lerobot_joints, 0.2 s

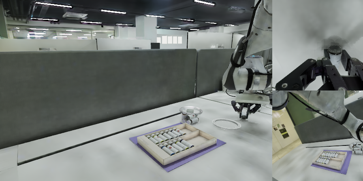R joints -22 57 -19 -95 27 163 4, 529 -492 27, 12 -26 -96, 87 49 -2, 22. Camera 143 496 390, 80 -55 -23, -57 -82 -2
{"j1.pos": -22.4, "j2.pos": 57.2, "j3.pos": -18.8, "j4.pos": -95.3, "j5.pos": 26.5, "j6.pos": 163.2, "j7.pos": 4.4, "grip.pos": 27}

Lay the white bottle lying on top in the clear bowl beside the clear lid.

{"j1.pos": -24.3, "j2.pos": 60.7, "j3.pos": -17.0, "j4.pos": -90.6, "j5.pos": 26.5, "j6.pos": 164.2, "j7.pos": 3.8, "grip.pos": 0}
